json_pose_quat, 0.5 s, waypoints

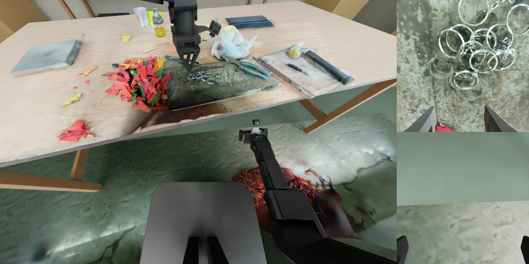R 562 -283 -289, 83 -10 -54, -1 -99 17, 99. L 619 61 65, 2 0 -100, -96 -29 -1, 41. Base. Camera 219 23 280, 50 0 -86, 0 -100 0
{"right": {"position": [0.562, -0.283, -0.289], "rotation": [0.076, 0.878, 0.035, 0.472], "gripper": 0.099}, "left": {"position": [0.619, 0.061, 0.065], "rotation": [0.003, -0.803, 0.596, -0.007], "gripper": 0.041}, "base": [0.000, 0.000, 0.000]}

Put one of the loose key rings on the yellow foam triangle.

{"right": {"rotation": [0.076, 0.877, 0.035, 0.473], "gripper": 0.100}, "left": {"position": [0.619, 0.052, 0.044], "rotation": [0.000, -0.802, 0.597, -0.009], "gripper": 0.042}}
